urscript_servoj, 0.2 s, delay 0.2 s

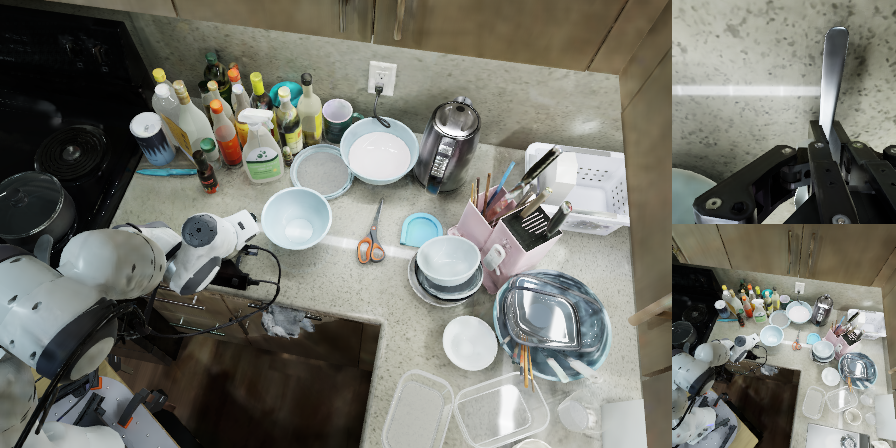R joints -13 25 22 -136 1 177 -25, 562 112 22, 25 17 -95, -51 86 2, 10. Camera 325 -451 1223, 34 31 -89, 66 -75 -1
servoj([-0.2252, 0.4375, 0.3783, -2.3724, 0.0233, 3.0806, -0.4362])
rq_move(226)

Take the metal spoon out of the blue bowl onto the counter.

servoj([-0.1913, 0.4501, 0.3361, -2.3741, 0.0081, 3.1095, -0.4296])
rq_move(255)
